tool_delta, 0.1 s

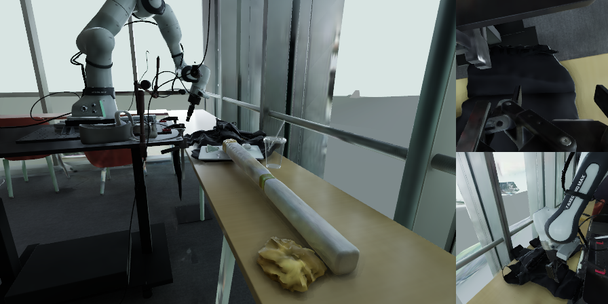R -256 248 1552, -35 94 -5, -12 1 99, 88. Camera 372, 0 28 96, 100 0 0

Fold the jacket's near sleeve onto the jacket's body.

R497500552501503496500
